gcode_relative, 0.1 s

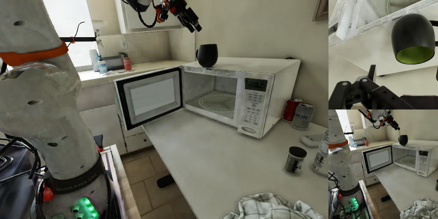R 588 289 486, 60 -17 -78, 27 96 0, 89. Camera 92 -384 468, 36 84 -42, 90 -43 -9

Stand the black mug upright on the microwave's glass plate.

G91 G1 X5.6 Y-1.7 Z-6.0 A-1.6 B-2.3 C0.2 S48.8
